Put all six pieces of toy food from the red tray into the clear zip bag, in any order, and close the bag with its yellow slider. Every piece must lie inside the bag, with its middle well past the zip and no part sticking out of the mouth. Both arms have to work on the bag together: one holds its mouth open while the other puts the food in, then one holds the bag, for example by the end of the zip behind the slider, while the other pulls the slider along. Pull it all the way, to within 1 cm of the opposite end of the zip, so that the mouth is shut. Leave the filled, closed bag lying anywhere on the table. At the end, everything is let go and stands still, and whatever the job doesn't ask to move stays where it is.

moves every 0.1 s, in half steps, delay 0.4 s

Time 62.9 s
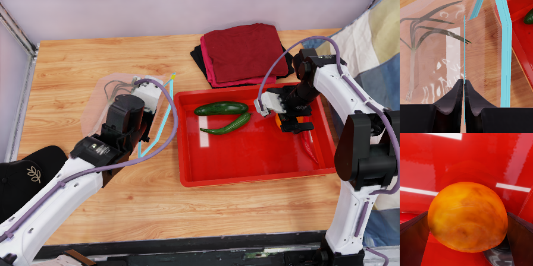C566 R568710355475597494479501598088 L461676339511559580594520472002

R495500492
R496496496
R500490502
R500490502
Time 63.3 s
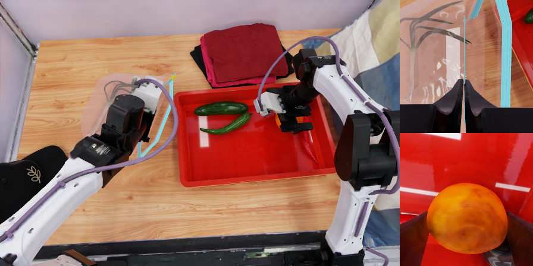C566 R568711354475597493479501598088 L461677339511559580594520472002

R500492502
hold
hold
hold
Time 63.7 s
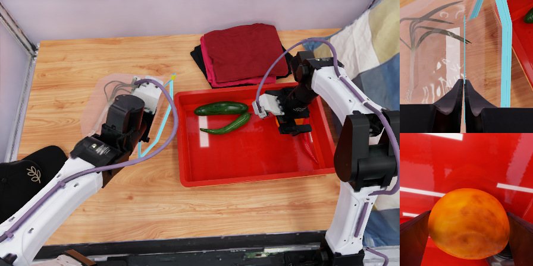C566 R567711354475597494479501598088 L461677339511559580594520472002

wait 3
R500502498500498500460
R500502498500498500460
R502502498500498500460
R500502500500498500460
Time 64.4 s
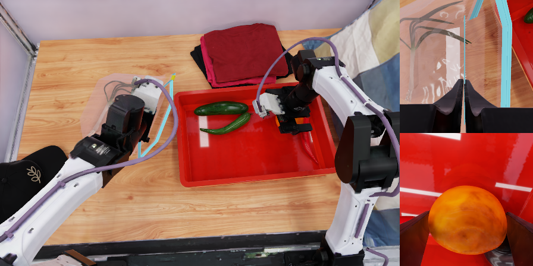C566 R567710354475597494479500598088 L461677339511559580594520472002

R500502500500498500460
hold
hold
hold
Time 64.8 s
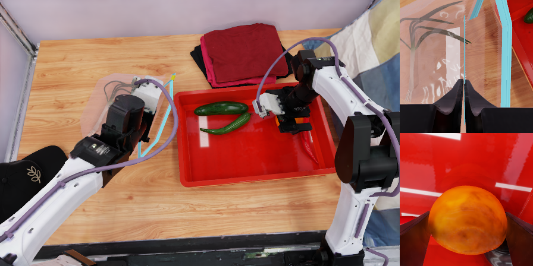C566 R567710354475597494479500598084 L461677339511559580594520472001

hold
R492464497
R482428495
R472392494
R464362498
R449360489501506512490
R436372474495512522490
R403398457489518545490
R373414453486520565490
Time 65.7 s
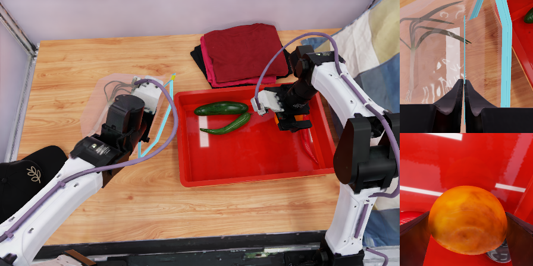C566 R563698355474597496476498597084 L461677339511559580594520472002

R349420452485522579490
R335420455486524587490
R326420464488526591490
R321416474492526596490
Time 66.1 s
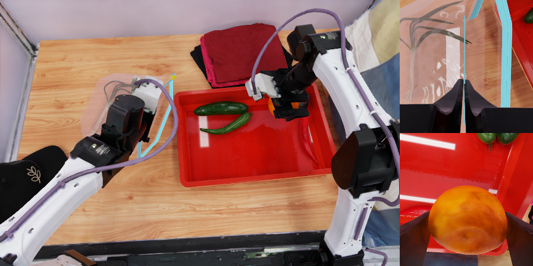C566 R553685353462592496480496598084 L461677339511559580594520472001

R321408484493526598490
R320400492497524600490
R322392500499524602490
R321386508501522602490
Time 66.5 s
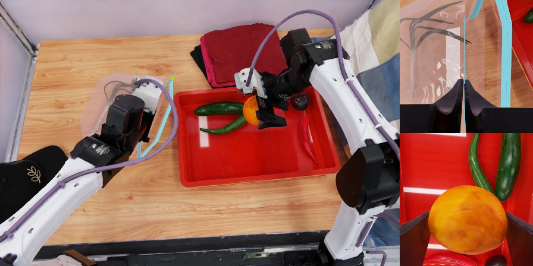C566 R528678342428569496494499600084 L461677339511559580594520472002

R328398521504518588490
R328410525505514575490
R338428527506508559490
R353450536507506545490
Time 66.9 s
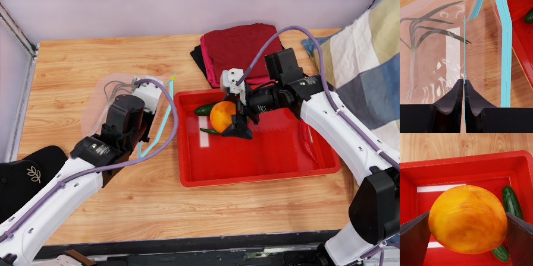C566 R510674338410544503505502600084 L461677339511559580594520472002

R399490543504508528490
R445508550505512518490
R469502550509512515490
R475504544511510515490
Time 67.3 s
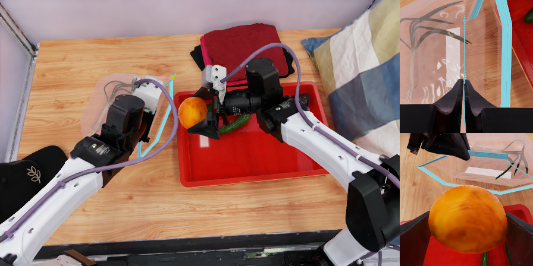C566 R486670337402520504505504600084 L461677339511559580594520472001

R475518538509508511490
R474534534507506509490
R468540530506506506490
R462540528506504506490
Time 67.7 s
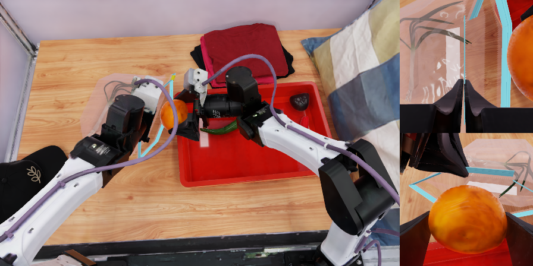C566 R482674340402517506507505600084 L461677339511559580594520472002

R456532527506504506490
R450524531506506506490 L504498502
R442514534507506509490 L512492505502504494499
R435506538509506509490 L518488505503506492499
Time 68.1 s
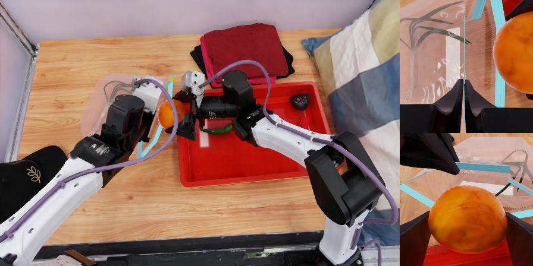C566 R479681343402516507508504600084 L460677339510560580594522473001

R452494535509506509490 L510488507504502494499
R470486532507506509490 L504488506
R484480531507506509490 L500490506
R488480529507506509490 L498492506
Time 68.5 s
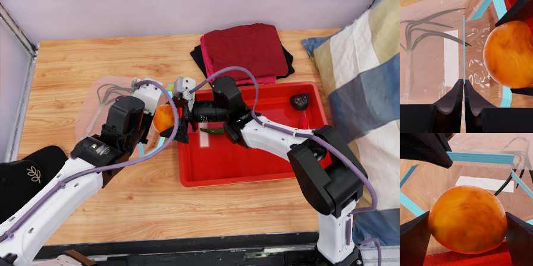C566 R472688343402517506507505600084 L461678338511561579593521471001

R488482527507506509490 L498494504
R488484527505506508490 L498494504
R490486523506506506490 L498496502
R495492518504504504490 L496496500
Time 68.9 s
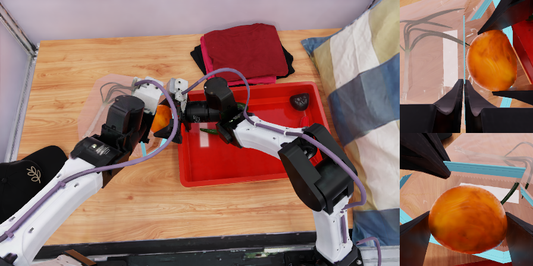C566 R470688344402517506507504600084 L461677339512560579594520471001

R499498512 L498498500
R501500508
R502502506
R502502504
